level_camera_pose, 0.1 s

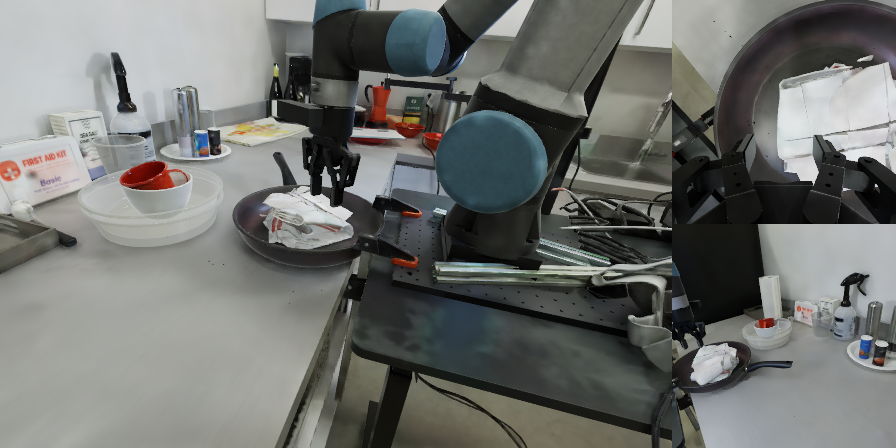R 0 225 561, 0 100 -1, -62 1 78, 52. Camera 351, 4 46 89, 100 -9 0
R500556390500600499438501578052

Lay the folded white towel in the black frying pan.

R500540390500600499438501578060
